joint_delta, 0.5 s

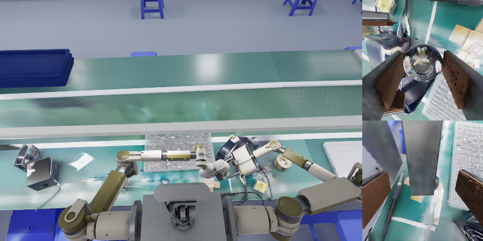R joints -25 15 -106 131 62 -96, 307 -268 191, -19 74 -65, 97 25 0, 76. L joints 17 107 -75 117 -62 -110, 299 -243 168, 13 -48 -86, -23 83 -50, 44. Camera -106 8 1372, 54 -2 -84, -4 -100 0

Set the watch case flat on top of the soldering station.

R493516499491484510486 L499502498499500498496
